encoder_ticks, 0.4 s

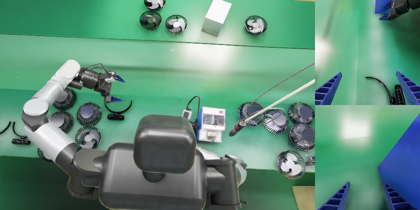R joints -18 -28 63 -111 31 93 -8, 339 -185 29, 72 -34 -61, -29 -94 18, 59. L joints -65 72 -74 -70 -30 -64 11, 418 190 191, 0 -79 -62, -100 1 -1, 102. Camera -35 -11 1271, 34 1 -94, 6 -100 0
1844,1728,2760,791,2400,3106,1953,59,1306,2866,1209,1257,1704,1317,2171,102

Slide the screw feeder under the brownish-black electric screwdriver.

1876,1679,2726,767,2392,3078,1945,62,1306,2866,1209,1257,1704,1317,2171,103
